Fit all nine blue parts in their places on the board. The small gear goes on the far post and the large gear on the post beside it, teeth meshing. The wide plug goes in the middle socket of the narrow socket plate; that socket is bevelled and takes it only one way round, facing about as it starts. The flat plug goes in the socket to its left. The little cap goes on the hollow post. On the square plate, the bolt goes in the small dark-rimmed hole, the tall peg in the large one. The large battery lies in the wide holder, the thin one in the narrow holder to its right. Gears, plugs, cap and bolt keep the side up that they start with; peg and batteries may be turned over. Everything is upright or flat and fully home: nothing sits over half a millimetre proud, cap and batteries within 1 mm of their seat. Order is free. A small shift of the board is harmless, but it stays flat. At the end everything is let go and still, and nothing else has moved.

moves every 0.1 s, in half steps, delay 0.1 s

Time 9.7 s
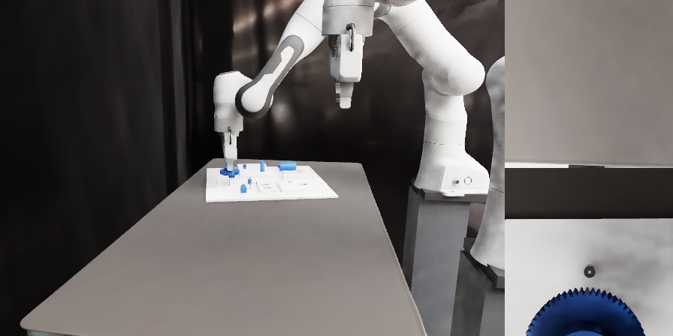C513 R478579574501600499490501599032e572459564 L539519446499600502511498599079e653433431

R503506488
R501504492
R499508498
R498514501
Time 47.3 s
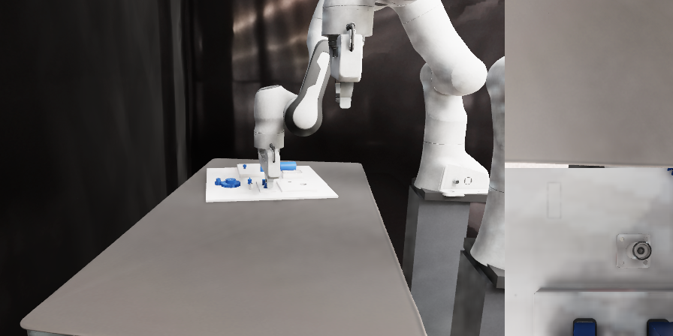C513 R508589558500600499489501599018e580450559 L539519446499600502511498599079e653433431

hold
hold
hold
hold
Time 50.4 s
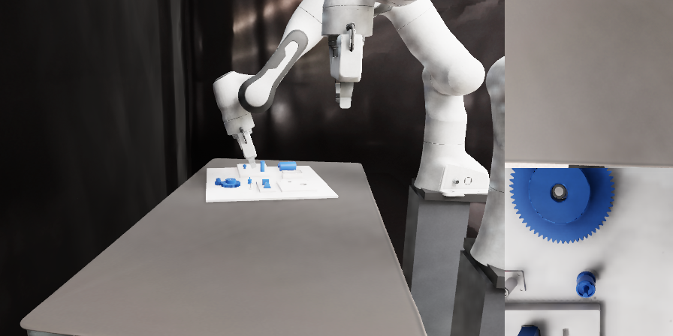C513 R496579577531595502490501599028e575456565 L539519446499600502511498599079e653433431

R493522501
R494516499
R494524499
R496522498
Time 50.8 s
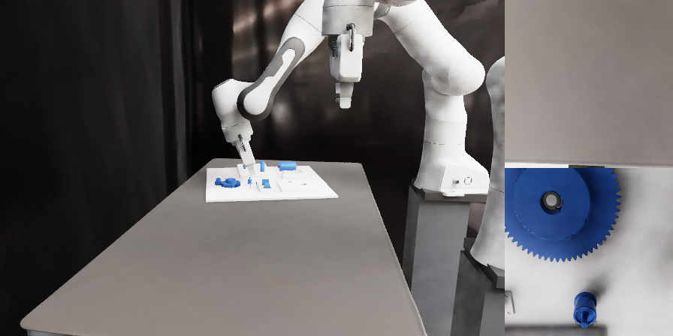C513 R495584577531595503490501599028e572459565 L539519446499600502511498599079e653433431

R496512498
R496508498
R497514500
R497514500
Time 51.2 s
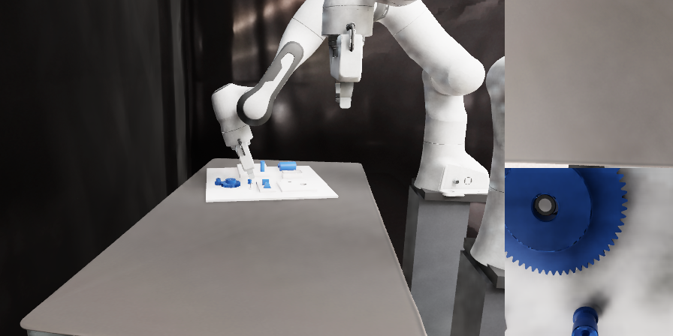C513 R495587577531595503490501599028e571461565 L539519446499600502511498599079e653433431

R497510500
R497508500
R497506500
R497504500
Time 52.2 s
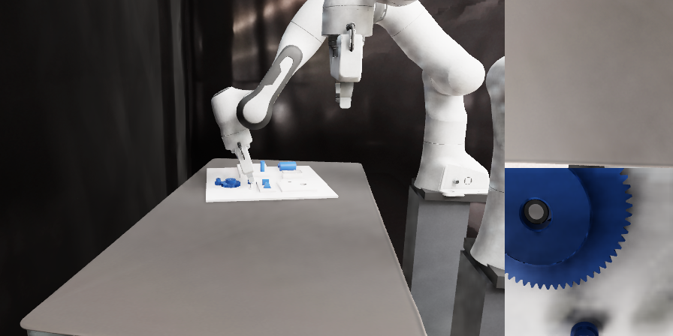C513 R495590577531595503490500599027e570463565 L539519446499600502511498599079e653433431

R500502500500500500493
R500500500500500500493
R500500500500500500493
R500500500500500500495
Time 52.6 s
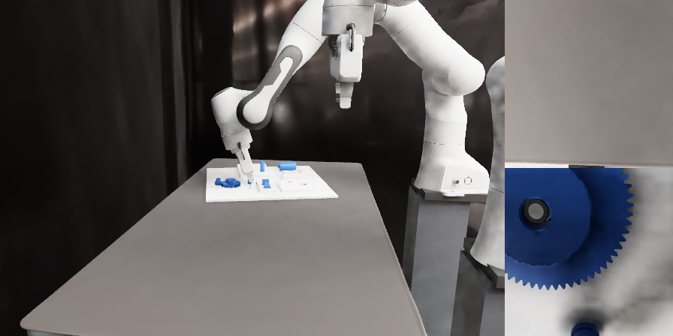C513 R495590577531595503490500599012e570463565 L539519446499600502511498599079e653433431

R500500500500500500495
R500500500500500500495
R500500500500500500506
R500492500
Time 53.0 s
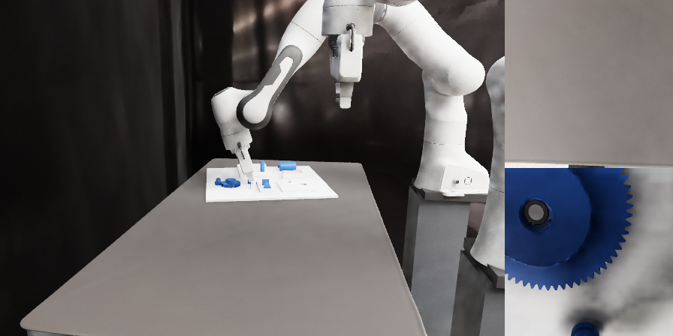C513 R495590577531595503490500599012e570463565 L539519446499600502511498599079e653433431

R500482500
R502468496
R503462495
R507466477
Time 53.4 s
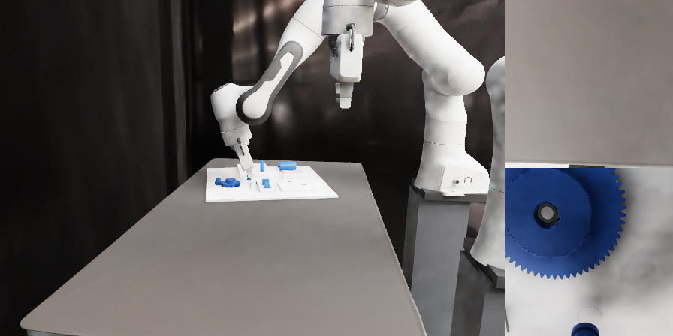C513 R494585576531595503490501599012e571461564 L539519446499600502511498599079e653433431

R507472461
R508486453
R507496461
R507504474
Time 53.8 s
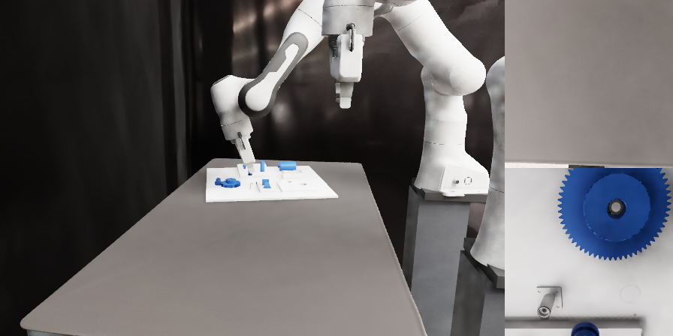C513 R496581569531595503490500599012e574457562 L539519446499600502511498599079e653433431

R504504479
R502500483
R503504488
R503506490
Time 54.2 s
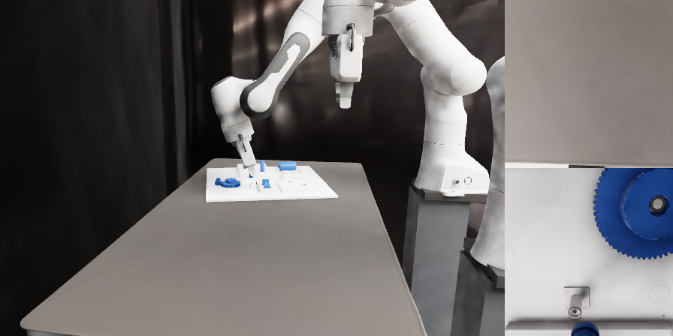C513 R496581564531595503490500599012e574457561 L539519446499600502511498599079e653433431

R503510490
R499512493
R500514497
R498510501
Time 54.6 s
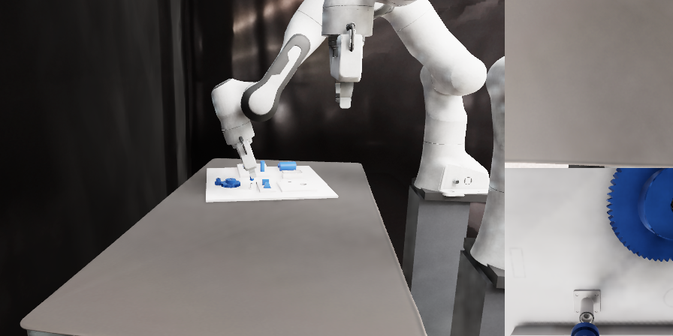C513 R497583563531595503490500599012e573458560 L539519446499600502511498599079e653433431

hold
hold
hold
hold
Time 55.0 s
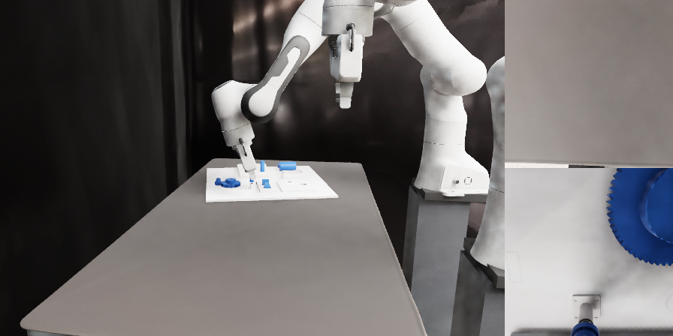C513 R496584563531595503490500599012e573458560 L539519446499600502511498599079e653433431

hold
R500502500
R500504500
R500506500
R498506501
R497506500
R499506498
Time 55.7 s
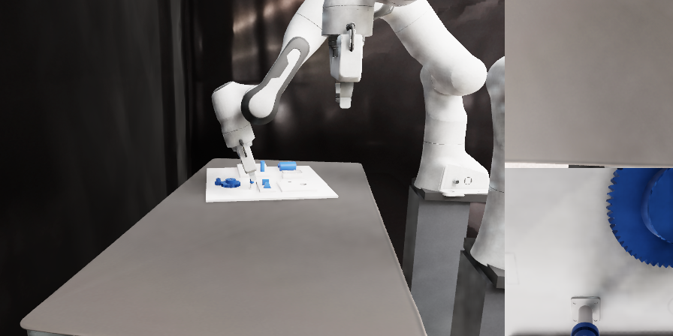C513 R497585563531595503490500599012e572459560 L539519446499600502511498599079e653433431

R499508498
R500508500
R498506501
R500506500
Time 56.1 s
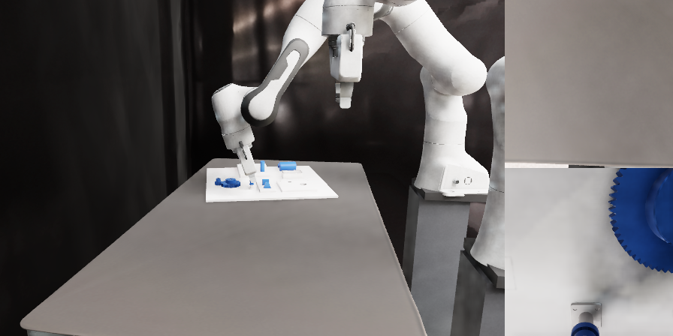C513 R497587563531595503490500599012e572460560 L539519446499600502511498599079e653433431

hold
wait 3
R500502500500500500514
R500500500500500500510
R500500500500500500507
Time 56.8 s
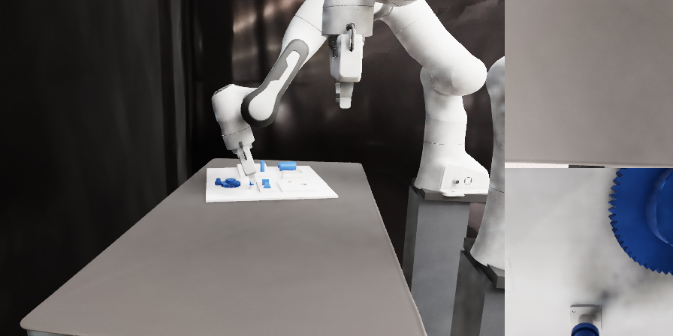C513 R497587563531595503490500599020e572460560 L539519446499600502511498599079e653433431

R497494500
R498494501
R500494500
R502494499
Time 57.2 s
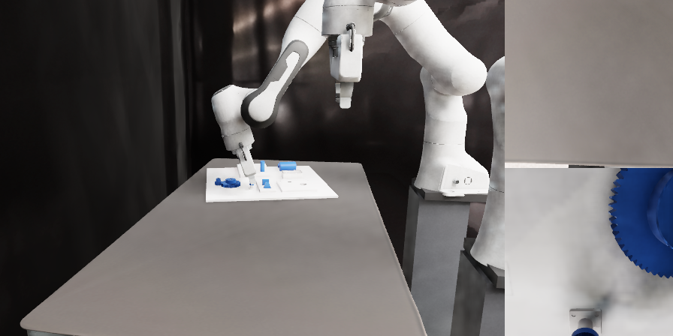C513 R496587563531595503490500599021e571460560 L539519446499600502511498599079e653433431

R500496500
hold
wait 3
R500488500
R500478500
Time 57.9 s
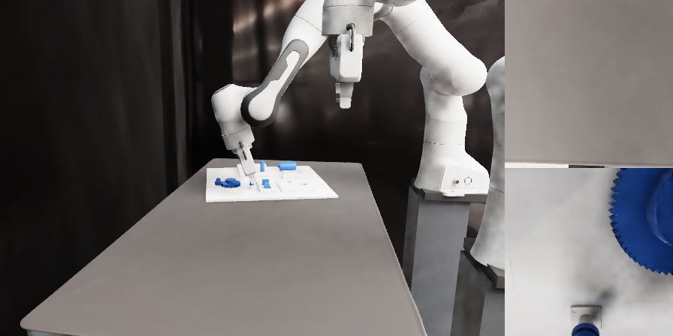C513 R496587563531595503490500599021e572460560 L539519446499600502511498599079e653433431

R501466507
R501464514
R500474538500500500507
R497482557500500503507
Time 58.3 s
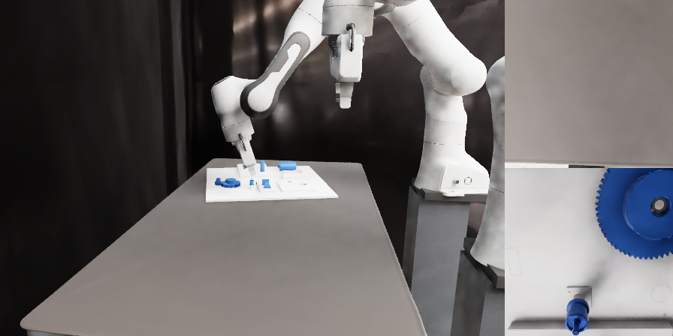C513 R496580565530595503490500600022e574457561 L539519446499600502511498599079e653433431

R495492571500498503505
R495494571
R492494567501500502500
R494498543
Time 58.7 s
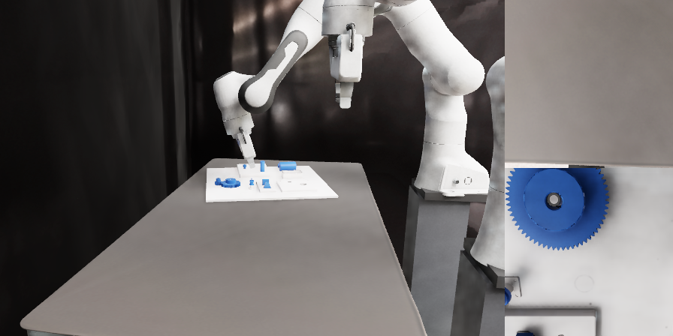C513 R495578579529596502490501599027e575456565 L539519446499600502511498599079e653433431

R495500545500498503500
R494500553
R491496576
R494498551
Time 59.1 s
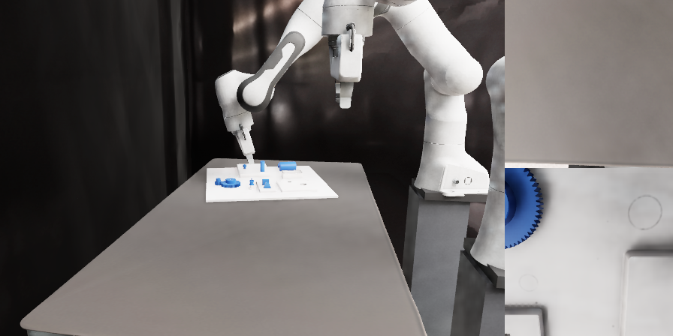C513 R494577591527596502490500599027e575457569 L539519446499600502511498599079e653433431

R492500542501500502500
R492498545
R492498563500500503500
R495500555
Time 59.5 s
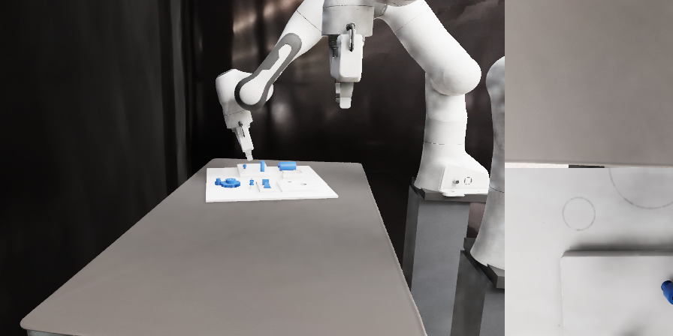C513 R493577602526597503490500599027e574458573 L539519446499600502511498599079e653433431

R496500521
R496500511
R495500519
R497500528
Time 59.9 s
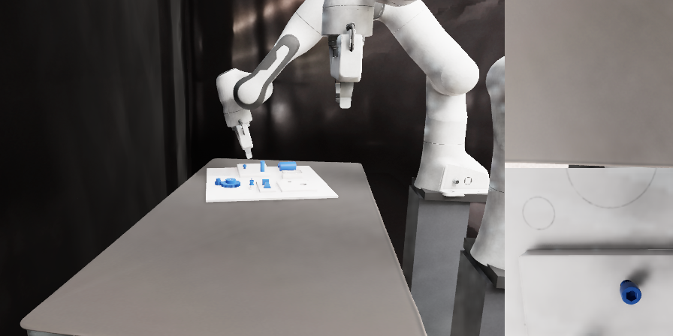C513 R493577608525597502490501599027e574459575 L539519446499600502511498599079e653433431

R497500522500500503500
R496500511
R497500510
R500500513
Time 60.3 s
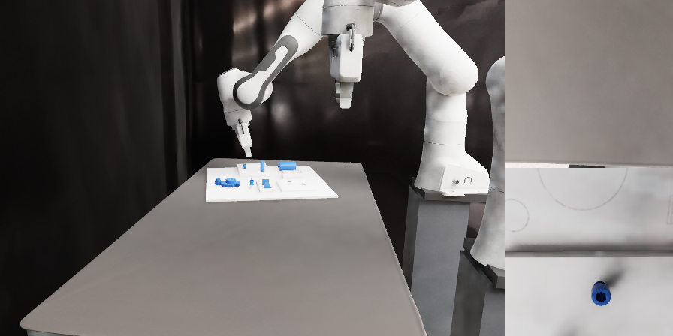C513 R492577612524597502490500599027e574460577 L539519446499600502511498599079e653433431

R499500511
R496500511
R496500511
R497500510
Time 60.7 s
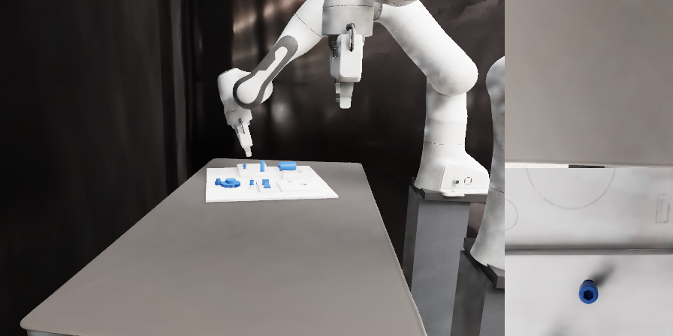C513 R492577614524597502490500599027e574460578 L539519446499600502511498599079e653433431

hold
hold
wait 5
R493516498
R488528494
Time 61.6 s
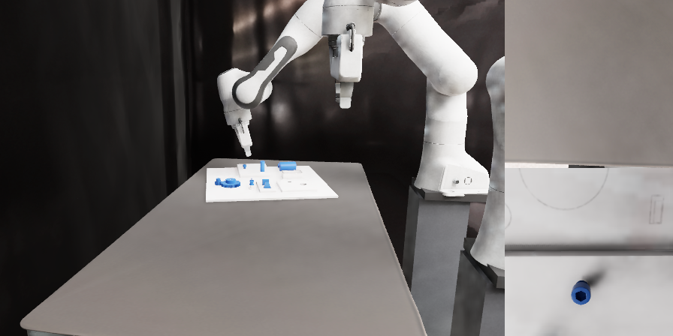C513 R492577615524597502490501599027e573461578 L539519446499600502511498599079e653433431

R488526494
R492520496
R494514499
R496518498
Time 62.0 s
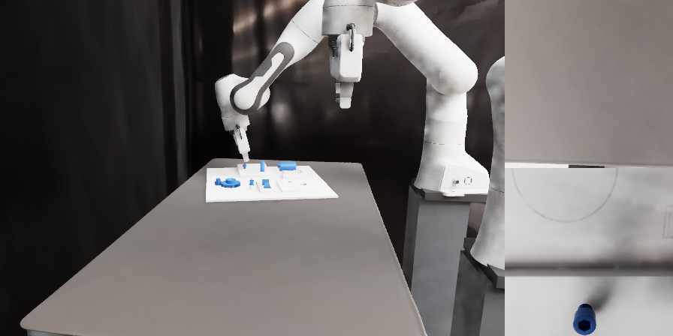C513 R490582614524597502490501599027e571465579 L539519446499600502511498599079e653433431

R496518498
R497508500
R497508500
R497512500
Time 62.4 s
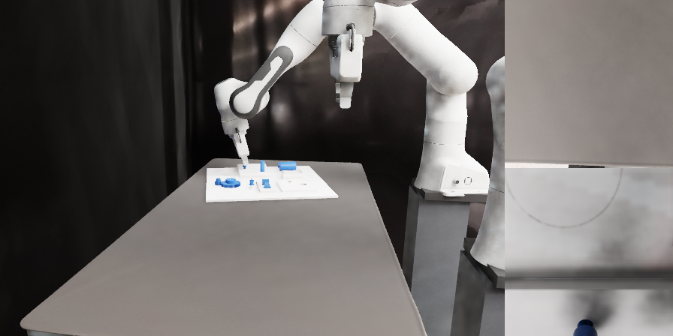C513 R490585614524597502490501599027e570467579 L539519446499600502511498599079e653433431

R500510500
R500508500
R500506500
R500506500
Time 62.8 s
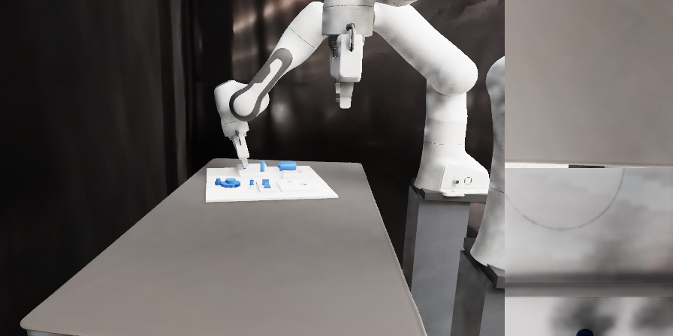C513 R490586614525597502490501599027e569468579 L539519446499600502511498599079e653433431

hold
hold
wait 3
R500500500500500500495
R500500500500500500495
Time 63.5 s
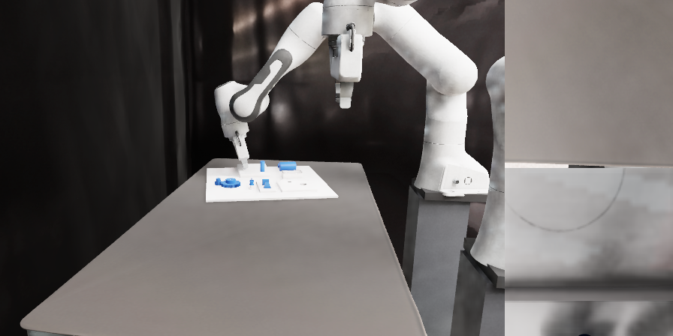C513 R489587614524597502490501599026e569468579 L539519446499600502511498599079e653433431

R500500500500500500493
R500500500500500500493
R500500500500500500493
R500500500500500500495
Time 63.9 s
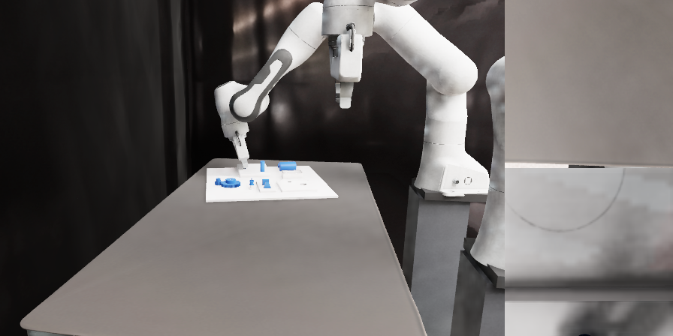C513 R489587614524597502490501599012e569468579 L539519446499600502511498599079e653433431

R500500500500500500495
R500500500500500500495
R500494500500500500506
R500490500
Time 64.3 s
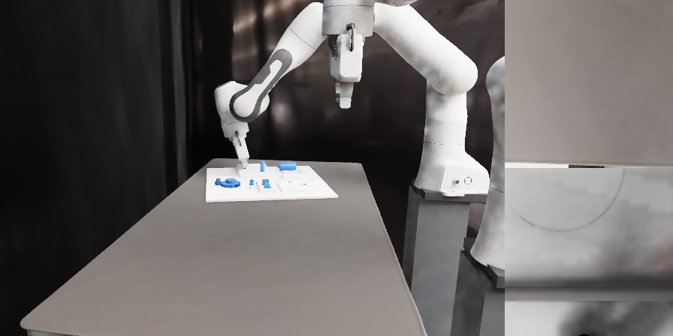C513 R489587614524597502490501599011e569468579 L539519446499600502511498599079e653433431

R500484500
R500480500
R502474499
R502470499
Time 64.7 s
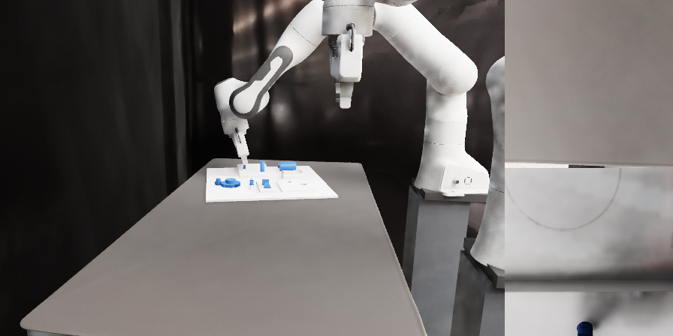C513 R489584614524597502490501599011e570466579 L539519446499600502511498599079e653433431

R514468486
R526470474
R540480458
R547488453
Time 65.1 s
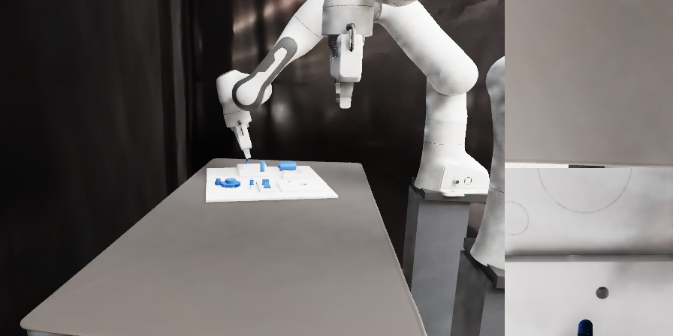C513 R493577610524597501490501599011e574460577 L539519446499600502511498599079e653433431

R542498459
R540498460
R543498458
R551500449
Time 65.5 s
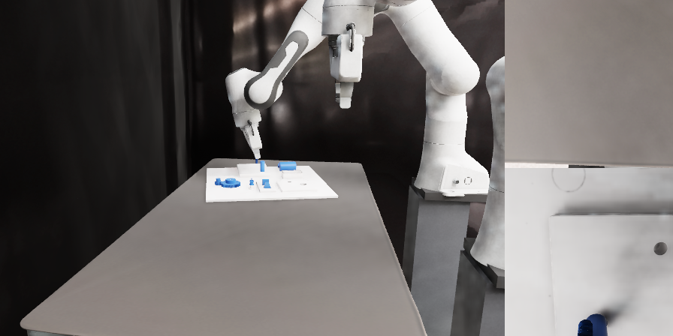C513 R501576601524597501490501599011e579453573 L539519446499600502511498599079e653433431

R534500465
R532500469
R540500463
R553500448
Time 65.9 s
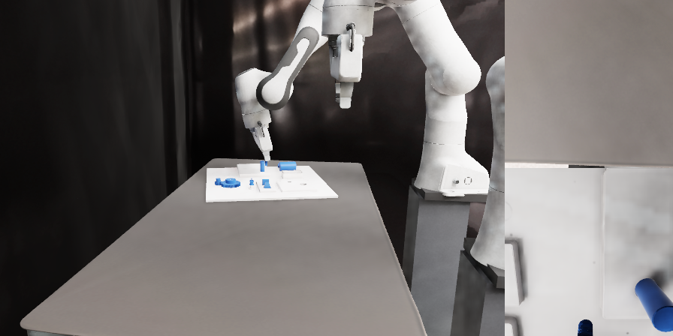C513 R509577593524597501490501599011e583448570 L539519446499600502511498599079e653433431

R534498463
R530502471
R535506467
R545506454
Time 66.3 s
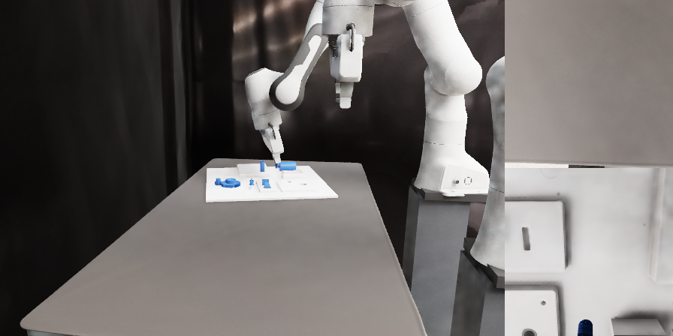C513 R517577584525597502490501599011e588444567 L539519446499600502511498599079e653433431

R534502463
R522508480
R516516488
R514518486
